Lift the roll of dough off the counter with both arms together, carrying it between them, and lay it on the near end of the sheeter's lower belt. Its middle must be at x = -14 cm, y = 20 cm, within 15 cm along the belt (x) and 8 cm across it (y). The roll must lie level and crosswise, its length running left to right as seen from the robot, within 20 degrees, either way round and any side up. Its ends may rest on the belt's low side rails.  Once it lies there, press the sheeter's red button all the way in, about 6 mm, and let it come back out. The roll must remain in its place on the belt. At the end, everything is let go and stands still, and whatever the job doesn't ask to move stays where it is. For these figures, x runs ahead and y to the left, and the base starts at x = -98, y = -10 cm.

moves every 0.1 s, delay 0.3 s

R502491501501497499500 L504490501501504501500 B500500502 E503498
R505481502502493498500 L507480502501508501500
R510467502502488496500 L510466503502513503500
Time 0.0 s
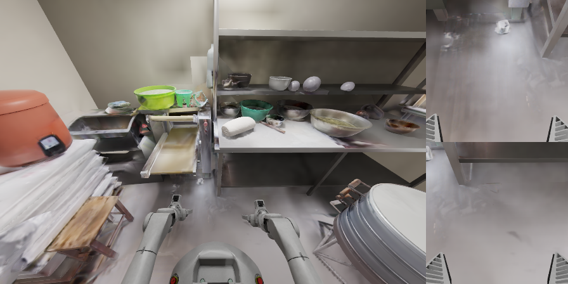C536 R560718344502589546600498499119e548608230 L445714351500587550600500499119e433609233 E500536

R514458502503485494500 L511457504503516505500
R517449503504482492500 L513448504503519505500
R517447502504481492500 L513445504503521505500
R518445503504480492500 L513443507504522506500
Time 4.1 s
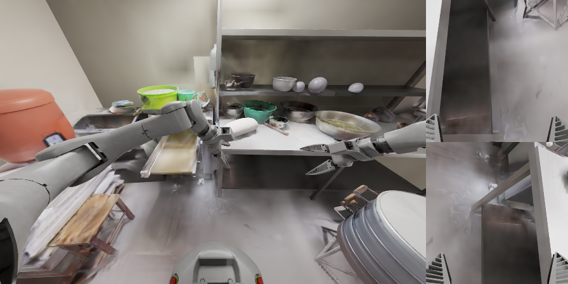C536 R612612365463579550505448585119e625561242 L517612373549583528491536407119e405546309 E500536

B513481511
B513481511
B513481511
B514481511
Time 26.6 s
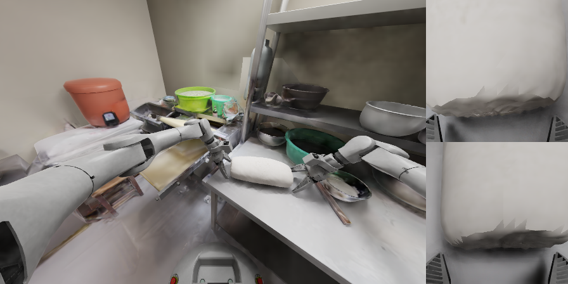C536 R606649362456588518520490597120e618571266 L522650383547588497476510404119e433548319 E500536

R499499506501499499500 L503500501502499499500
R497499509503498499500e503494502 L503502501503497500500
R495500511503498499500e503494502 L504503501503496500500
R498495512503499499500 L502504502502497500500e495499500
R498495511503499500500 L500505502e497497500
R496495505 L502497503
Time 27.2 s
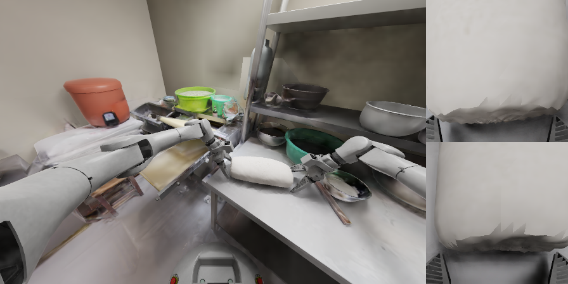C536 R605651364457588519518488598120e618571267 L524649384549587501478513403119e432548319 E500536

R495494503 L505494502
R494494501e507490496 L506494499
R495494500e508488495 L506495497
R495491500 L506495496
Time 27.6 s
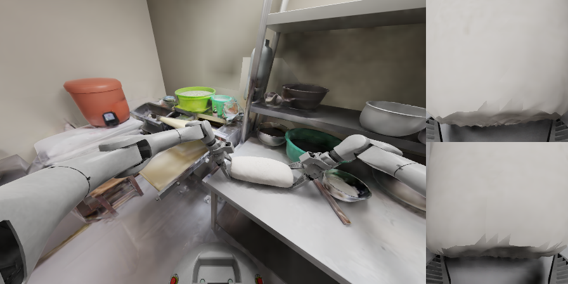C535 R604649367457588520516485598120e618570268 L524650384548588502480514403119e431548319 E500536

R494492499 L507494494
R492494495 L507494490
R492494492 L508493487
R492495487 L507493484
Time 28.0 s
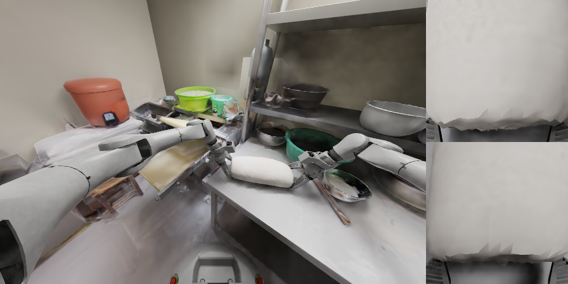C536 R603648366458588520517485598120e620567266 L525649383547588503481514403119e431548319 E500536

R492496484 L507494481e489497497
R492497482 L507495479e490497497
R491498480498500502500 L507495477498503498500
R492498478497500502500 L507496476498503499500
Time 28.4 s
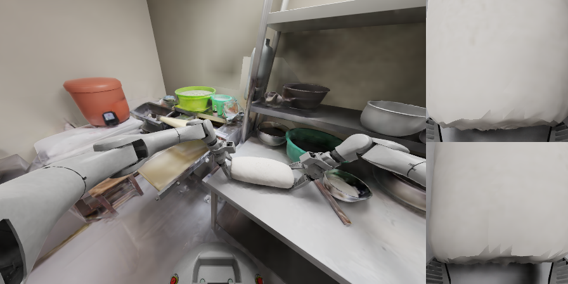C536 R603647364459588522517484597120e622564263 L525648381547588504481514403120e428548318 E500536

R492499477497500501500 L507497474497503499500
R492500477 L507498473497503499500
R491500477498500502500 L507499473497503498500
R491500477497500502500 L507499474497503498500
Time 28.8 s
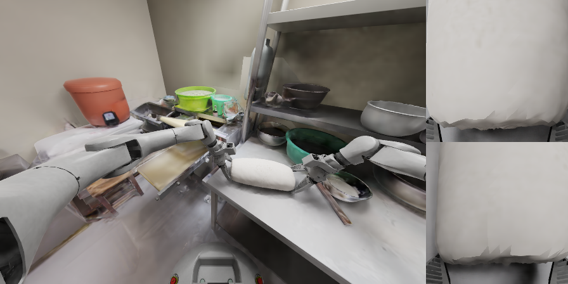C536 R602646358458588522519485597121e626559257 L524647377547588505481515403120e424547317 E500536

R489505473496500503500 L507499472497503499500
R489507474496499502500 L507500472496503499500
R489508475496499502500 L507501473496503499500
R489508480496499502500e499505491 L507501477496503499500
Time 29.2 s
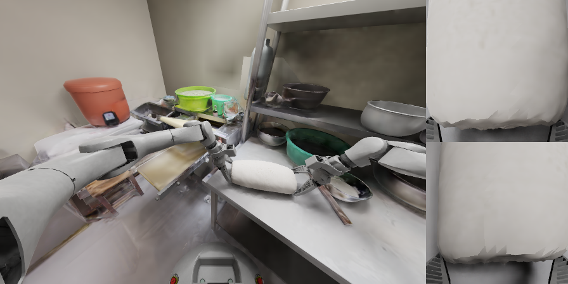C536 R602644354459588522520485597121e627555252 L524646373547588504480515403120e421548317 E500536

R490508483496499502500e499506494 L507501480497503499500
R490505486497499502500 L507501482497503499500
R491504487497498502500 L508501483497503499500
R491505488497498502500 L508501483497503499500
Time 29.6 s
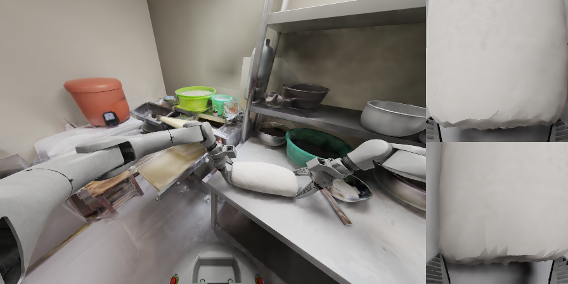C536 R602644351459588522521485597121e627555249 L524646370547588503480514403120e420548316 E500536

R491503489498498502500 L508501484497503498500
R491503489498498502500 L508501484497503498500
R491503489498498502500 L507501484497503499500
R491503490498498502500 L507501484497503499500
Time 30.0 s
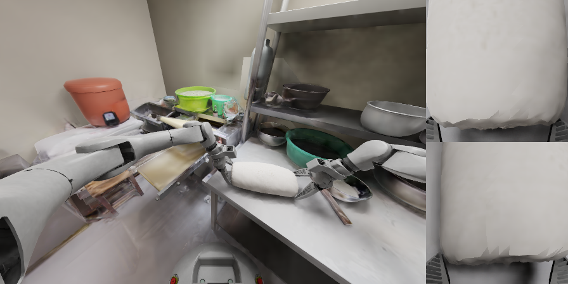C536 R602645350459588522521486597122e627556248 L524646370547588503480514403120e420548316 E500536

R491503490498498502500 L507501484497503499500
R491502490497498502500 L507501484497503499500 B500505493
R491502490497498502500 L507501484497502499500 B501510488
R491502490498499502500 L508501484497503499500 B501515483
R491502490 L508501484498503499500 B501519480
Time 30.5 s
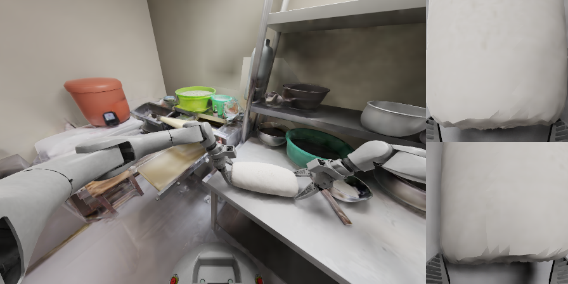C536 R602645350459588522521486597122e627556248 L524646370547588503479514403120e420548316 E500536

R491503490498498501500 L508501484498503499500 B500521478
R492503491498498501500 L509501485498503499500 B500522477
R492503491498498501500 L509501485498503498500 B500522477
R492502491498498501500 L508501485498503498500 B499522477
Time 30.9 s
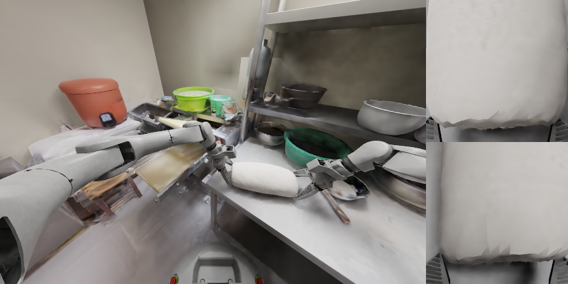C536 R602645350458588522521486597122e627555248 L523646369547588502480513403120e420548316 E500536

R492502491497498501500 L508500484498503499500 B499522477
R492502491497498502500 L509500484497503499500 B499522478
R492502491498499502500 L509500484497503499500 B499523478
R492502491 L509500485498503499500 B498518484
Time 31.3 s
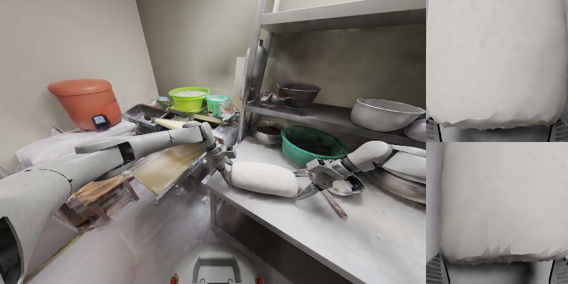C536 R602645350459588522521486597122e627555248 L523646370547588503480514403120e420548316 E500536

R492503490 L509500485498503498500 B498518483
R492502491498498501500 L508500485498503498500 B499518482
R491502491498498501500 L508500485498503499500 B499520480
R491502491498498501500 L508500485497503499500 B499522479
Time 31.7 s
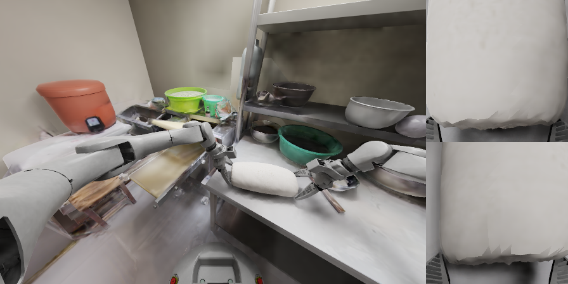C536 R602645350459588522521486597122e627555248 L524646369547588502480513403120e420548316 E500536

R492502491498498502500 L509500485497503499500 B499523478
R492502490498498502500 L509500484498503499500 B498518484
R492501491498498502500 L508500484498503499500 B498518484
R491502490497498502500 L508500484498503499500 B498518482
